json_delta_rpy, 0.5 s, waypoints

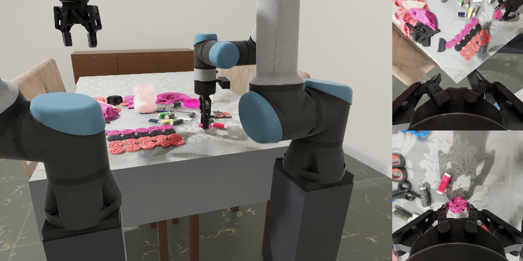R 368 -104 36, 0 0 -100, -98 20 0, 48. L 330 274 316, 0 1 -100, -67 -74 0, 85. Camera -536 196 371, 90 -26 -36, -28 -96 0

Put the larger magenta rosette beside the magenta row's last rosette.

{"right": {"position": {"x": 29.1, "y": 27.9, "z": 0.0}, "rotation": {"roll": 0.0, "pitch": -0.1, "yaw": -6.3}}, "left": {"position": {"x": -0.1, "y": 0.0, "z": -0.1}}}
